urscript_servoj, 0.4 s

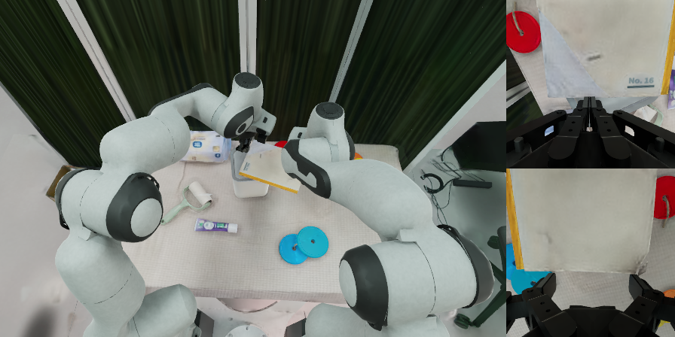R joints -18 2 29 -131 -2 133 -106, 508 -158 208, 0 -1 -100, 96 -29 0, 85. L joints 30 24 -53 -109 24 122 28, 581 63 217, 0 2 -100, -96 29 1, 1. Camera -22 4 1163, 48 3 -88, 8 -100 1
servoj([-0.3205, 0.0264, 0.5062, -2.2915, -0.0285, 2.3153, -1.8552]) # right
rq_move(0) # right
servoj([0.5189, 0.4254, -0.9206, -1.9061, 0.4197, 2.1247, 0.4880]) # left
rq_move(252) # left

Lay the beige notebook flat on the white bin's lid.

servoj([-0.2545, 0.1302, 0.5401, -2.1794, -0.0916, 2.2895, -1.7506]) # right
servoj([0.5991, 0.3919, -0.9027, -1.9370, 0.3642, 2.1576, 0.5726]) # left
rq_move(255) # left
